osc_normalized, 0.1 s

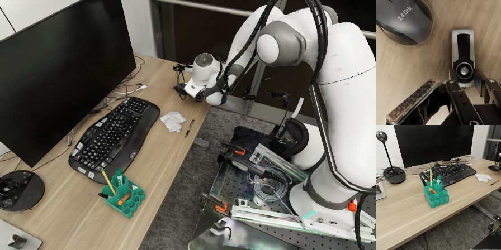R 597 -351 20, 17 -32 -93, -87 -49 1, 28. Camera 257 453 831, 29 -57 -77, -89 -45 0

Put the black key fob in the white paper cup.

[0.000, 0.000, 0.003, 0.000, -0.003, -0.004, 1.00]
